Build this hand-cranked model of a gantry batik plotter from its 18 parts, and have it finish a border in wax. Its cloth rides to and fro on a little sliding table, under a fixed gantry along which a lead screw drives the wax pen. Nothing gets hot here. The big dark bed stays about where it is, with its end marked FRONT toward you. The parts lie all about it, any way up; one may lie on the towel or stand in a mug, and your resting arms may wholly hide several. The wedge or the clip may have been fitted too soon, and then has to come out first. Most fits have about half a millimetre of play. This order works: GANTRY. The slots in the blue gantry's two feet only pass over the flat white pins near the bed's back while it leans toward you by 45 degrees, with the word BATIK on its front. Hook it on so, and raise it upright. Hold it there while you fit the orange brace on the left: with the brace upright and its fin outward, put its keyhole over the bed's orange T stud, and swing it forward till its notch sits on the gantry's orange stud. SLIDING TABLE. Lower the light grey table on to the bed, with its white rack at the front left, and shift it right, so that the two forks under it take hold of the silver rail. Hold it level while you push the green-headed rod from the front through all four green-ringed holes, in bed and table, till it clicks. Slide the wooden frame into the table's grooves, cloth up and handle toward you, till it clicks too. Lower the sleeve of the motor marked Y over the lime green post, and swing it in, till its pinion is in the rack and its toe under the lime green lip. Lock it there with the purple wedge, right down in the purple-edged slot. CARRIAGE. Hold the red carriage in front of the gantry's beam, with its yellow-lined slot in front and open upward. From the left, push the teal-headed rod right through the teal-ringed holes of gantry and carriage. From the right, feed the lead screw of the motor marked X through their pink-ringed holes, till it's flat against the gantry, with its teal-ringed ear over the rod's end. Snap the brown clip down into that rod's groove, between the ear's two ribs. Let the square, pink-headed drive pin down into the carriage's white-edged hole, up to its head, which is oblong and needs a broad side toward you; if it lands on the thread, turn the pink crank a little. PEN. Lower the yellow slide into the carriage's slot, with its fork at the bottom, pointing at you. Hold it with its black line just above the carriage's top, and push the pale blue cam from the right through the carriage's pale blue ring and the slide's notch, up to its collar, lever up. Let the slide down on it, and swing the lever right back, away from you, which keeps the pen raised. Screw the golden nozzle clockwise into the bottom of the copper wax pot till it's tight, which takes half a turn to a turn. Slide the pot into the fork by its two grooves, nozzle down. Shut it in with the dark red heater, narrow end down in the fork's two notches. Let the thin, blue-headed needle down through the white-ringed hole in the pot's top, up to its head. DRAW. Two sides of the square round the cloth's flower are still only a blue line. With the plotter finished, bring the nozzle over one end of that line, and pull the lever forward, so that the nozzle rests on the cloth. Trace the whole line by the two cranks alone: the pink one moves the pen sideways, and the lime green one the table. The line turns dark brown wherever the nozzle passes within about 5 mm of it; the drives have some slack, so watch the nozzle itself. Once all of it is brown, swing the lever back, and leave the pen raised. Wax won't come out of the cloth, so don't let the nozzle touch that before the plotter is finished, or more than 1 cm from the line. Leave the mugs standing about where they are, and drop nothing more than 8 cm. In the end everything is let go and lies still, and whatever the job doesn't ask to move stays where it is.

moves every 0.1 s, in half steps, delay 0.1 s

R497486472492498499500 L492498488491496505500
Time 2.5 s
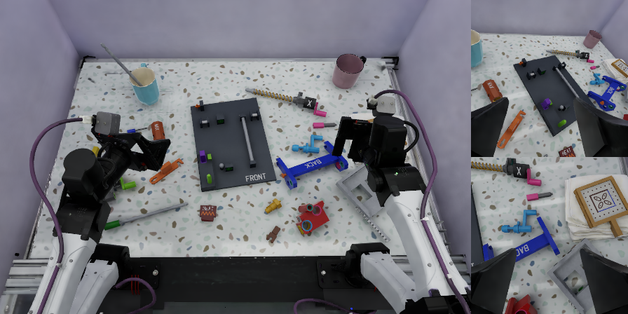C561 R576690369505555583600504492087 L452673361542511590588470463086

R495472447484496497500 L483496475484494511500
R492456424479494498500 L474490465478490515500
R492446433486494498500 L477478468485492513500
R489448425484494497500 L474482465482492516500
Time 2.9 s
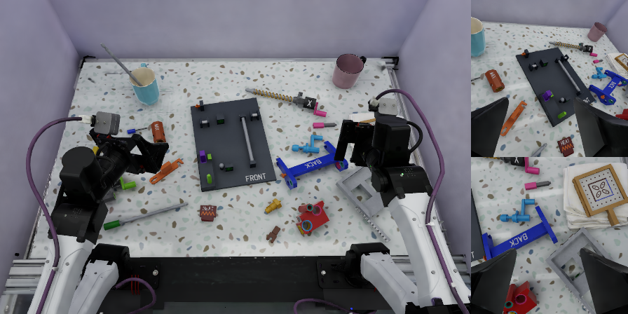C561 R576685362505561579600503492087 L450673357539520590590470468086

R489460419477494497500 L473496462477490518500
R489454410474494495500 L468494458473490521500
R494460423480496496500 L471492466479490519500
R498464419476500496500 L472500464476492520500
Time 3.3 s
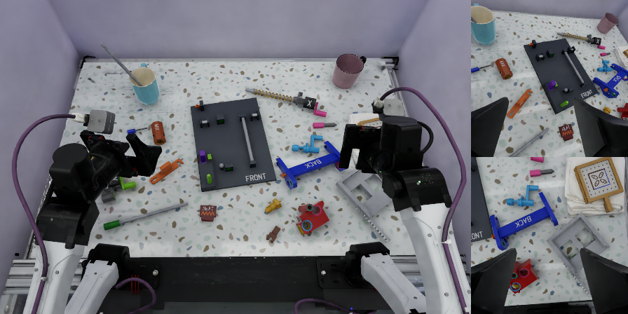C561 R574677352502566575600501497087 L446670352533531589593473475086

R502468411471502496500 L471504461473490521500
R501458402467504495500 L469498456471490522500
R502470425473504497500 L476494465479494519500
R498466436479500498500 L471496461477492518500
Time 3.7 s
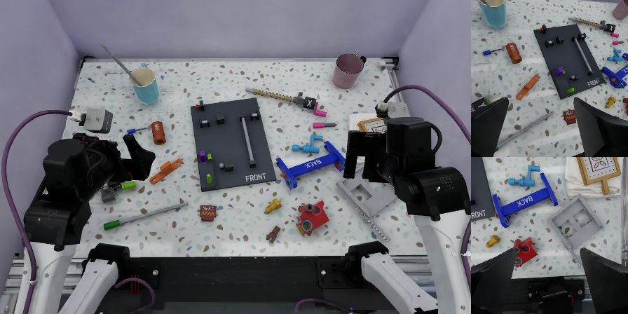C561 R573670341501574568600499499087 L443670347526544586596477483086

R492456444486496498500 L468500458473492521500
R481430448492490499500 L464492452471490522500
R486442461496494498500 L473492462479494519500
R500472474 L467494451472490520500
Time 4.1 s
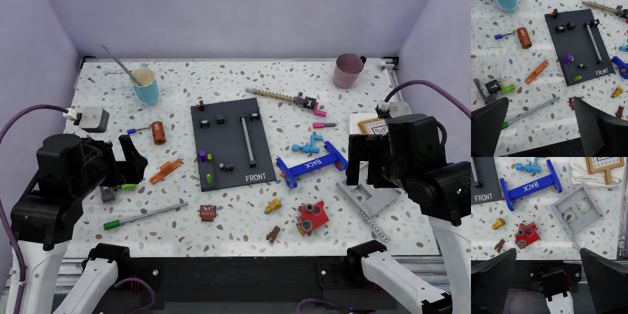C561 R569662335496576565600500506087 L439668342518555581598483490086

R510500482493506497500 L462496442466488522500
R511502490494506498500 L465490450472488520500
R506498496 L464490452472488520500
R505496498 L466496453472488518500
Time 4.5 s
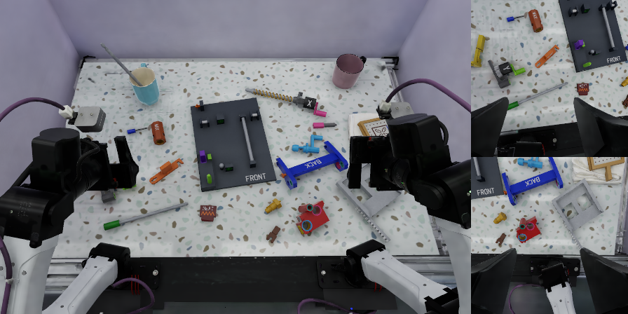C561 R570662333498578563600499505087 L435667336510567574599490495086

R504494500 L469490456475488517500
R504494502 L473490462480488515500
R502494501 L479496469484490511500
L480492476490492509500
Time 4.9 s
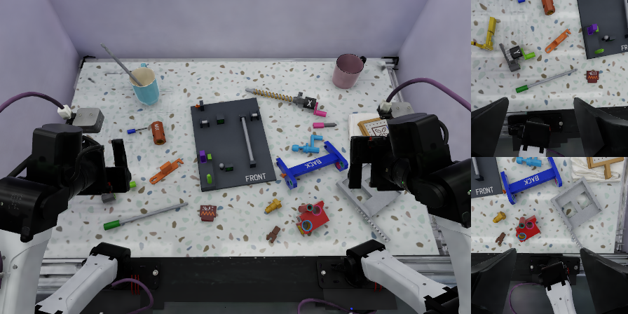C561 R570662332498578562600499504087 L433666331503575567600497499086

L484486482492494508500
R500500500 L487478485493494506500
R500502500 L488478488493496506500
R500502500502498501500 L488480488492496508500
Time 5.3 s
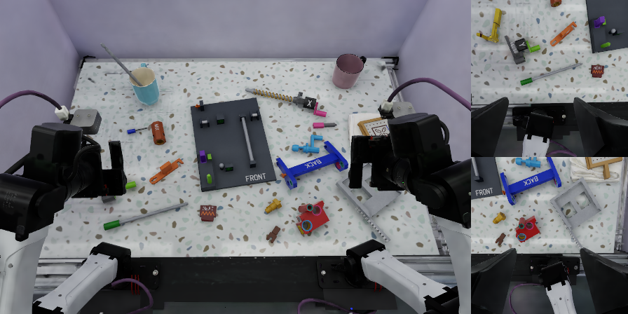C561 R570662332499578563600499503087 L431664329500577564600500501086

R498504499 L490484489495496507500
R498504499 L491488490496496505500
R497504501 L492492492
R497504501 L493494495
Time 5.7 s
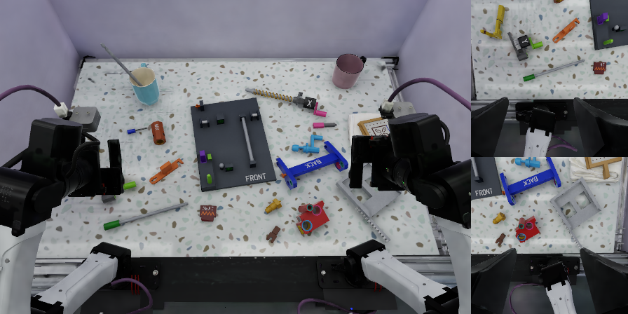C561 R571662332499578563600499503087 L430663328498579562600501501086

R497504501 L494492498
R497504501 L496492498
R497504501 L496494500
R497502503 L498496499
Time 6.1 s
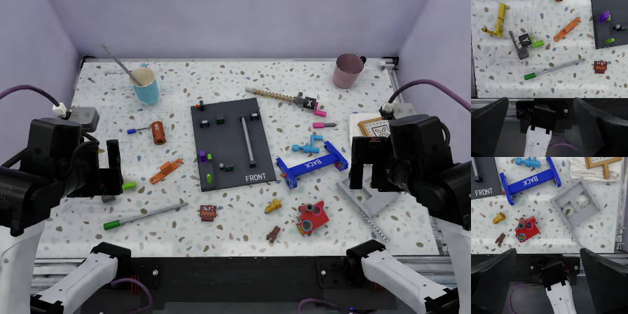C561 R571662332499578563600499503087 L430662328497579562600502502086

R497500503
hold
hold
hold
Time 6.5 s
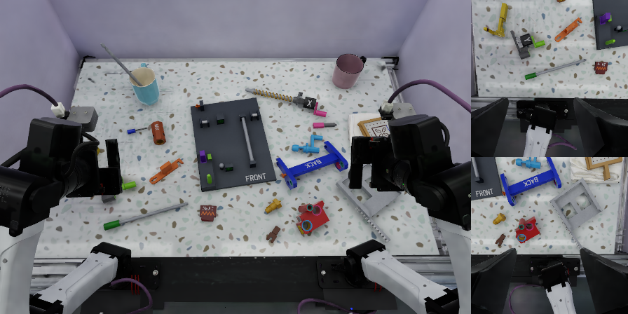C561 R570662333498577563600499504087 L430662328496579562600502503086

hold
R494500530506496501500 L504500530507506499500
R488498558510492502500 L509502560513510499500
R483498584516488503500 L513502591520516498500
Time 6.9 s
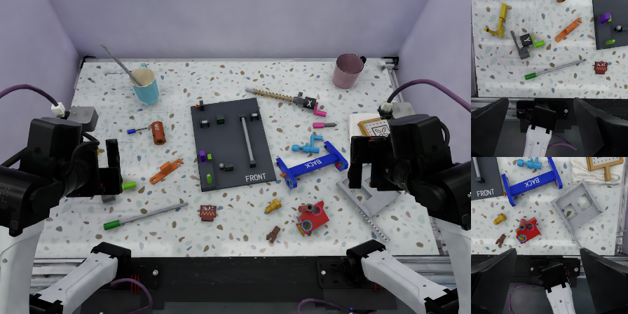C561 R570662336498576565600499504087 L430662331497577564600502503086

R481496579516486503500 L516504588518518499500
R479496589517484501500 L519500596520520498500
R479492593521484502500 L519496602524522500500
R483490599521484502500 L515496605525520498500
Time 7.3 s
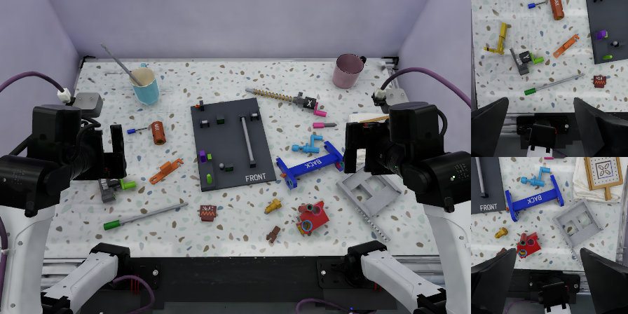C561 R569663346495572569600499509087 L431663341499573568600502499086

R483492604523486503500 L513496610527520499500
R481492608523484503500 L512494612527520499500
R483490595523486503500 L513494601527520499500
R484484591523488503500 L512490597527518499500
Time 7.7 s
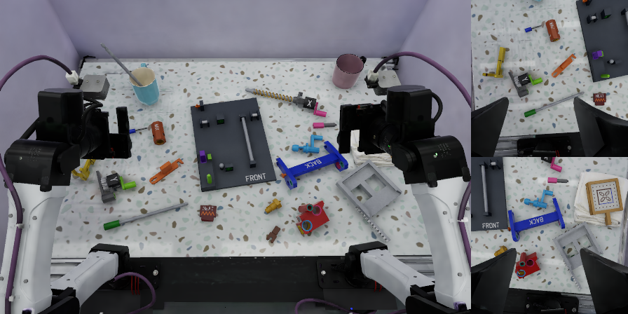C561 R567664361490566574599499514087 L432664357504568573600501494086

R487480584523488503500 L511488590526516500500
R488480578521490502500 L510486583524516500500
R489480565521492502500 L506484570524514500500
R489488554514492502500 L505490559520512500500
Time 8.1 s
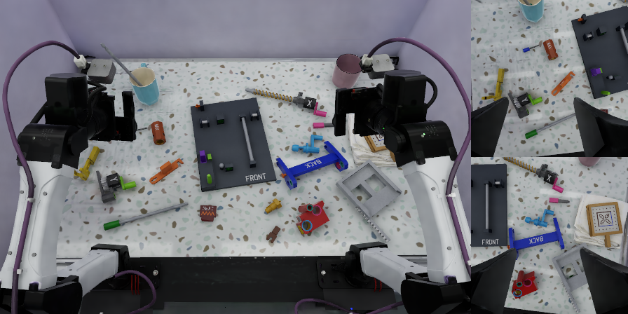C561 R566663372487561578598498518087 L432664367507562578599502490086

R492494544510494502500 L505496548515510500500
R494498539507496503500 L506498542511510500500
R495500533506496502500 L504500537509508500500
R494500528506496502500 L502500531508508501500
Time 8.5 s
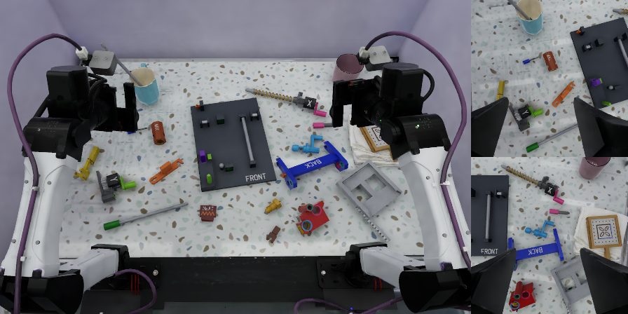C561 R566663376486559580598498519087 L433664372508561579599502489086

R495500526 L502498529509508500500
R495504526 L501496529509508500500
R496504524 L501496527509508500500
R496502518 L501494522508508501500
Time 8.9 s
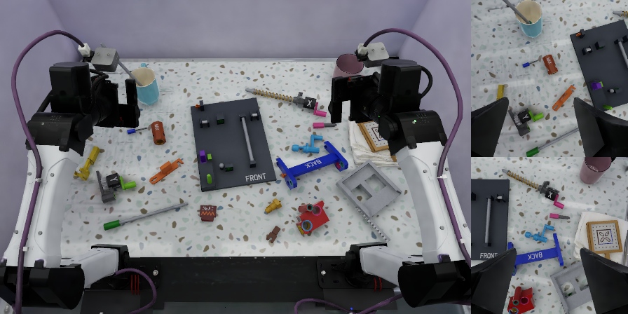C561 R566664380485558580598498520087 L433665375509561579599501488086

R497498512 L502492516508508501500
R497496507 L502490512508506501500
R498496506 L502488510509506500500
R498498506 L502488510509506500500
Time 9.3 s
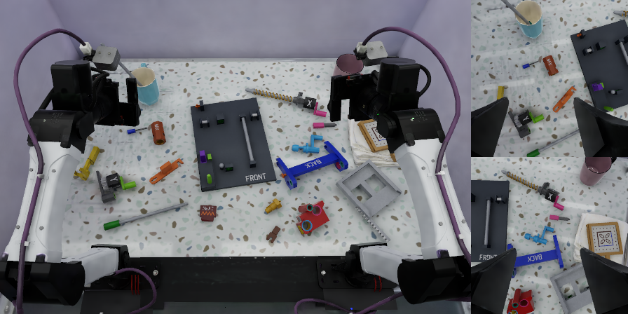C561 R566664380485558580598498520087 L433666376509561579599502488086

R498496506 L502488510509506500500
R498498506 L501490507508506501500
R498500504 L500494504506504501500
hold
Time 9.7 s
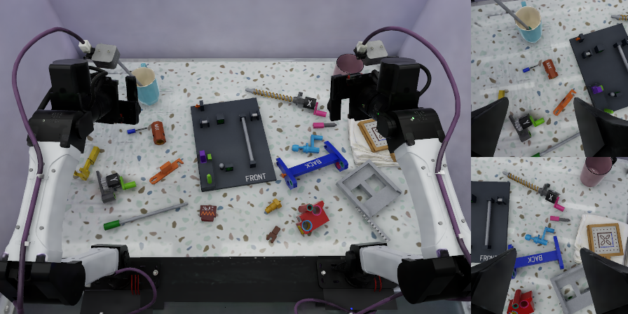C561 R565664381484558580598499520087 L433664377510558581599502486086

hold
L500502496
L500500496
hold
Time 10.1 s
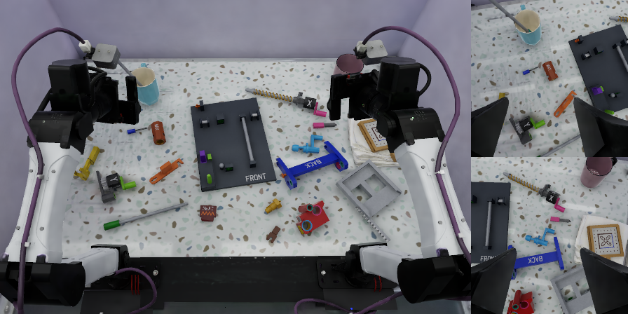C561 R565664381484557580598499521087 L433664377511557581599502485086

hold
hold
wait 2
L529506498500506496472
L561510496502512490472
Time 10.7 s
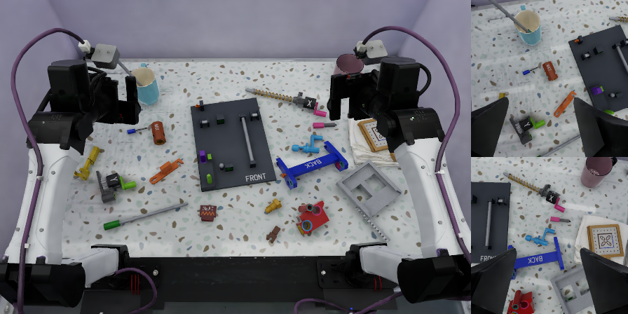C561 R565664381484557580598499521087 L433664377511557581599502485079

L587512496506518487479
L575504498506514487500
L568508504506512487500
L568518508501510487500
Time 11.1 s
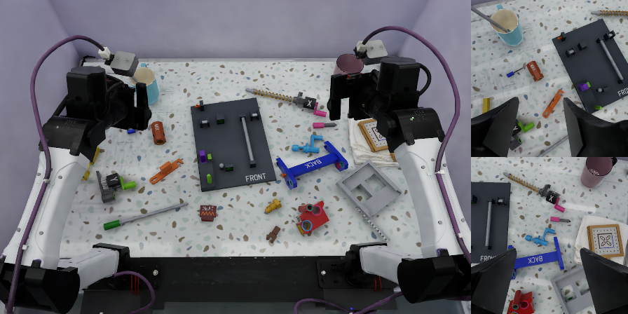C561 R565664381484557580598499521087 L445668376522556580597498474059

L583532505497516486500
L572528505497514488500
L570528509497512488500
L577532508497514488500
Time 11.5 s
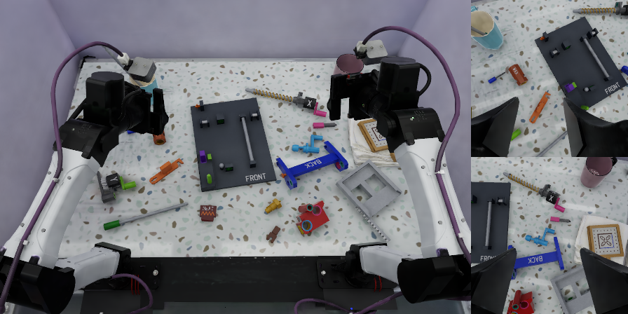C561 R565664381484557580598499521087 L454672376530556577594494467059

L593538506495520487500
L575530504496516489500
L576526505497516488500
L580526502497516488500
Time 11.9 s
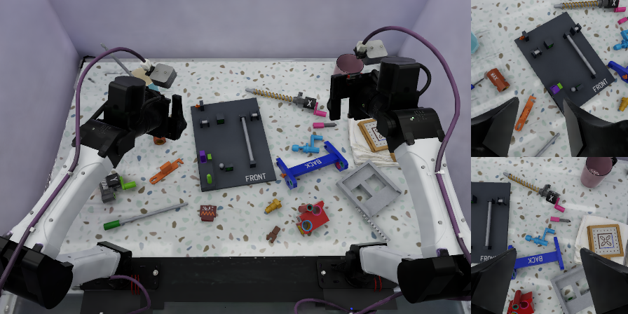C561 R565664381484557580598499521087 L465677375539557573591491459059

L596532500497520486500
L576528500496516489500
L576528500497516488500
L579524499497516488500
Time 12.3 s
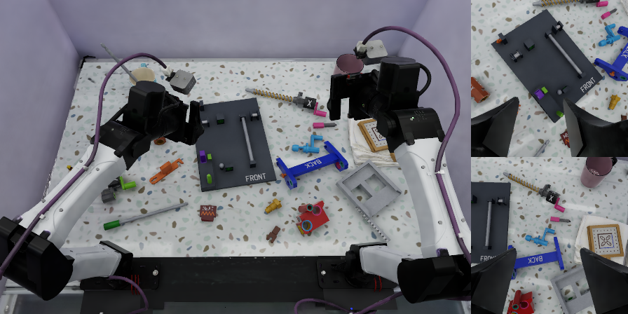C561 R565664381484557580598499521087 L476682375547557568586487451059

L595530498496522485500
L578528497494518489500
L576528496494516489500
L580526496497518488500
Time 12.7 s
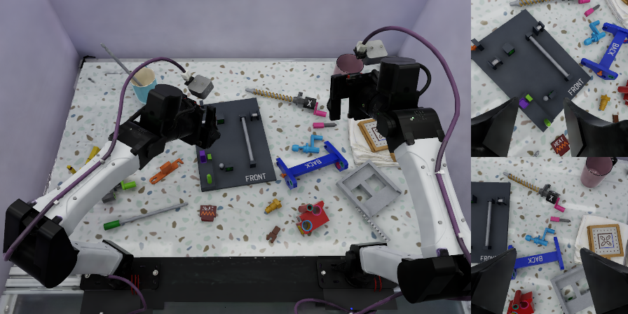C561 R565664381484557580598499521087 L486687374555556562581483443059

L595530491495522487500
L578530492496518489500
L579520495497518488500
L585508500500518485500
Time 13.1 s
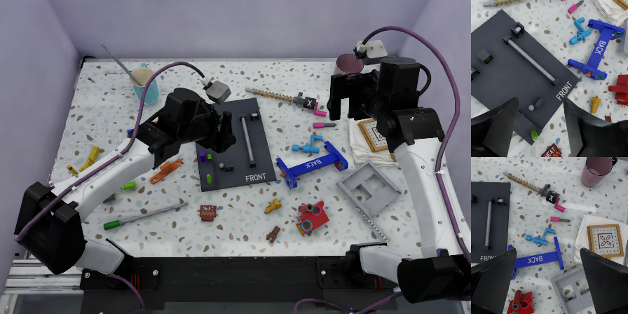C561 R565664381484557580598499521087 L498692373564555555574479436059

L604504502501522483500
L586500503500518485500
L587496501500518485500
L589492502501518483500
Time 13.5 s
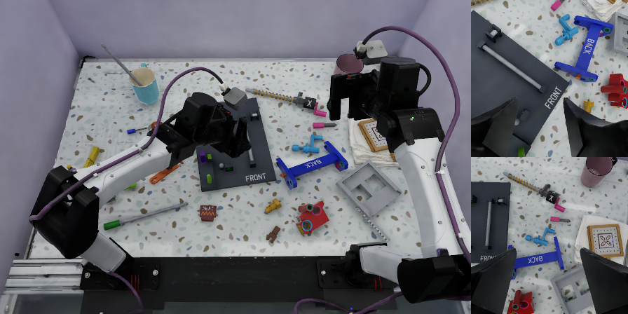C561 R565664381484557580598499521087 L507697372569554548568476430059

L603500499499522482500
L585502496497520486500
L584508493497520486500
L587504494498520484500
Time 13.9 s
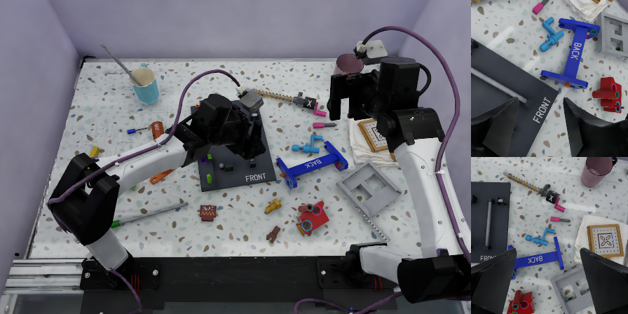C561 R565664381484557580598499521087 L517701372575553541560472425059

L605508495499524482500
L586504494497520486500
L583508490497520488500
L585506489497520486500
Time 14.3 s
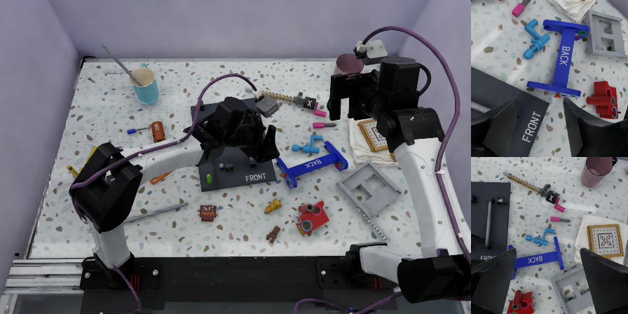C561 R565664381484557580598499521087 L529706371581550532551469420059

L602508490498524484500
L584510488497520488500
L582514488496520489500
L582510492497518488500
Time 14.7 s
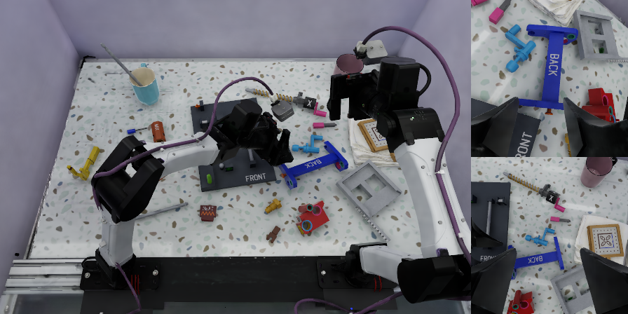C561 R565664381484557580598499521087 L538711370584549524544466417059

L589506495497518486500
L580510491497518488500
L559518489496514494500
L543516491496508494500
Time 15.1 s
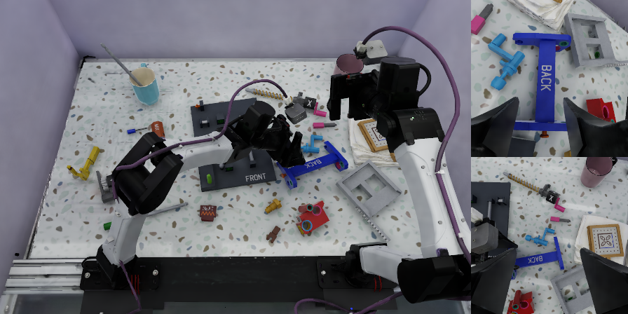C561 R565664381484557580598499521087 L548715370587546518536464414059

L535516494497506497500
L532516492497504497500
L529514493
L529510493
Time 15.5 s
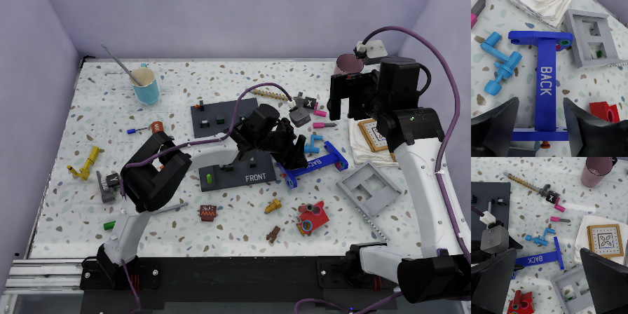C561 R565664381484557580598499521087 L549719370587547516536463414059

L528508495499504497500
L528508495
L528508495
L525506493
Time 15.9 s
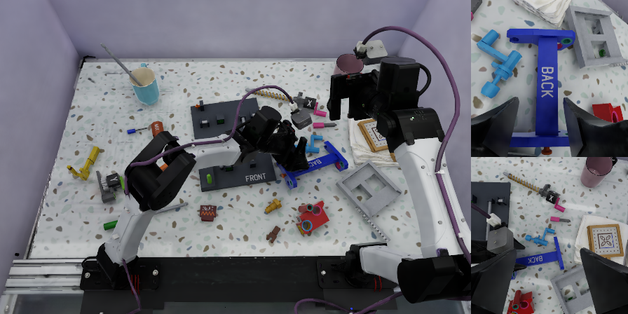C561 R565664381484557580598499521087 L551722370587547516535463414059

L522500494
L521494496
L521492496
L521492496
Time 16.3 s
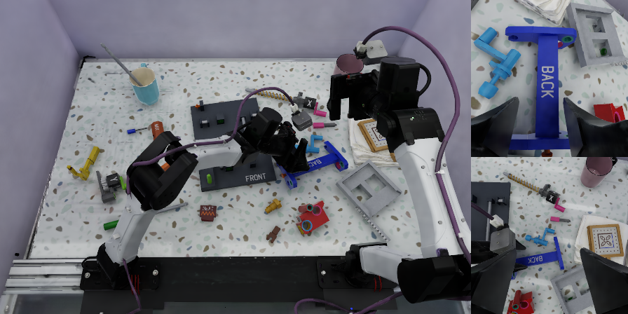C561 R565664381484557580598499521087 L551722370587547515535463414059

L521494496
L519494495
L511498496
L503500497
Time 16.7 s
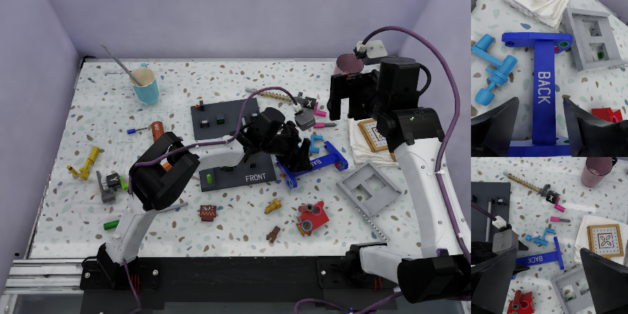C561 R565664381484557580598499521087 L554721369588546515534463413059

hold
hold
hold
L511510500
